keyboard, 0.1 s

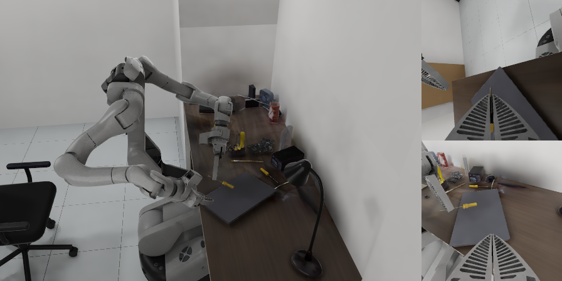R -1 1098 1154, 60 67 44, 59 0 -81, 0. L 18 1128 1345, -12 69 -71, 3 72 70, 2. Camera 1239, 0 56 83, 100 0 0

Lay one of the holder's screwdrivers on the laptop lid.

L> a6 f14 s12 i4 e5 l6 x2
